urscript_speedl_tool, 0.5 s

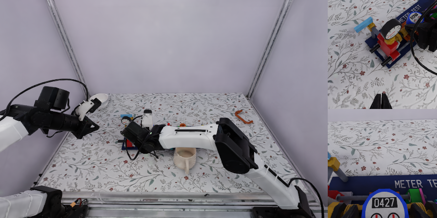R -79 556 514, -2 46 89, 100 2 2, 61. L -280 455 432, 44 74 51, 76 1 -65, 0. Camera 660, -1 64 77, 100 2 0

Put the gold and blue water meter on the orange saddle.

speedl(in_tool([0.000, 0.005, -0.080, 0.00, -0.03, -0.05]), a=5) # right
rq_move(79) # right
speedl(in_tool([0.000, 0.000, 0.000, 0.00, 0.00, 0.00]), a=5) # left
rq_move(255) # left
